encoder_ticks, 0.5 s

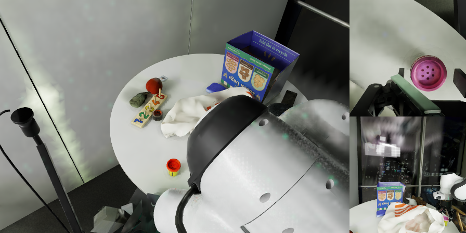R joints 8 -24 -31 -170 -40 147 -72, 301 -111 57, -2 -16 -99, -100 8 1, 71. Camera -213 -4 868, 60 28 -75, 44 -90 2
2141,1779,1697,111,1595,3725,1229,71

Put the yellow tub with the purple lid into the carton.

2141,1779,1697,111,1594,3726,1232,31
